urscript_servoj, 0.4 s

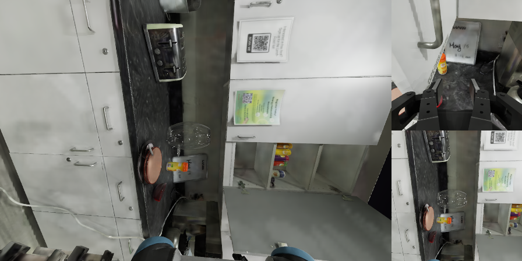R joints -300 -91 93 101 -329 75, 170 -398 480, 80 -34 -50, -39 -92 0, 40. Camera 184 462 326, 69 -72 -9, 7 -5 100
servoj([-5.2403, -1.5918, 1.6160, 1.7669, -5.7485, 1.3163])
rq_move(135)

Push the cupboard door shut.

servoj([-5.1293, -1.9400, 1.8053, 1.5918, -5.8208, 1.6954])
